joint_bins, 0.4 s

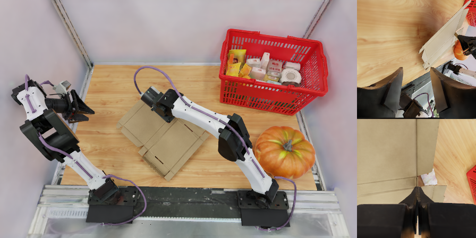R joints 57 133 125 -62 25 3, 334 69 127, 53 3 -85, 64 -66 38, 1. L joints 42 110 95 -83 46 24, 299 421 178, 41 -61 -68, 18 -68 71, 50. Camera -164 17 952, 50 3 -87, 3 -100 -2

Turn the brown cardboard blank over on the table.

120 128 109 153 116 173 0 128 128 128 128 128 128 140
